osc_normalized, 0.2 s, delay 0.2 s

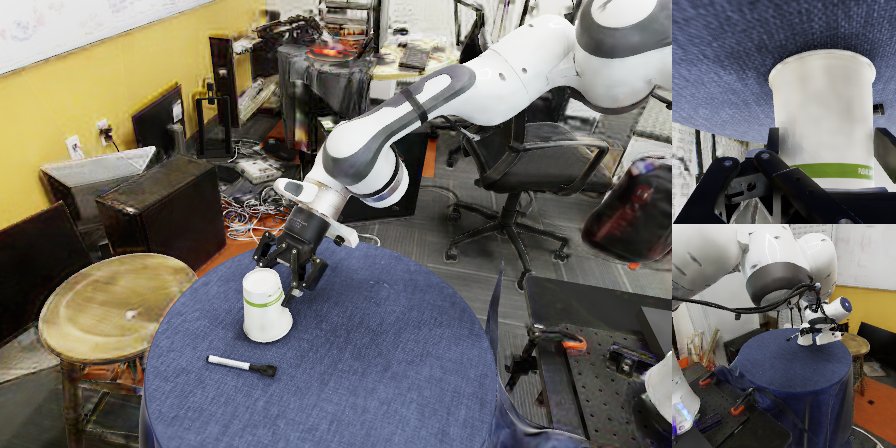R 679 -58 65, 31 66 -68, -89 45 4, 71. Camera 475 479 631, 14 -80 -58, -98 -20 4

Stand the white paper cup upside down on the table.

[0.006, 0.000, 0.006, -0.004, -0.001, -0.002, -0.59]
